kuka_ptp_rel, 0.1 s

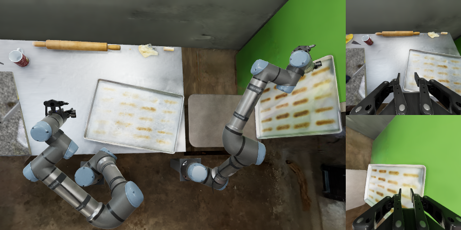R joints -112 -119 -33 -89 51 -41, 572 -909 590, 10 -73 -68, 10 -67 73, 29. L joints -46 -54 -110 -87 71 40, 372 404 417, 45 -2 -89, 0 -100 3, 46. Camera 158 5 1632, 15 -14 -98, -2 -99 14

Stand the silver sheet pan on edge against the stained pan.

R: PTP_REL {A1 2.45, A2 -0.35, A3 -1.74, A4 0.97, A5 1.66, A6 -0.02}
R: GRIP(29.6)
L: GRIP(46.2)
